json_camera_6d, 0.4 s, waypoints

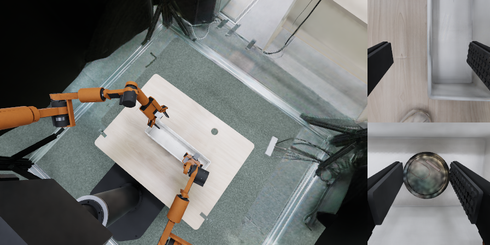R 60 214 1137, 14 7 99, 79 59 -15, 48. L -114 -1 1086, 32 46 83, -61 77 -19, 71. Camera 1202, 0 -24 -97
{"right": {"position": [0.060, 0.214, 1.137], "rotation": [0.598, -0.801, -0.023, 0.789, 0.594, -0.154], "gripper": 0.048}, "left": {"position": [-0.114, -0.001, 1.086], "rotation": [0.722, 0.450, -0.526, -0.614, 0.767, -0.188], "gripper": 0.071}}

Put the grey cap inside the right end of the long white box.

{"right": {"position": [0.061, 0.216, 1.148], "rotation": [0.600, -0.800, -0.026, 0.788, 0.596, -0.154], "gripper": 0.060}, "left": {"position": [-0.113, -0.001, 1.086], "rotation": [0.722, 0.450, -0.526, -0.614, 0.767, -0.187], "gripper": 0.072}}
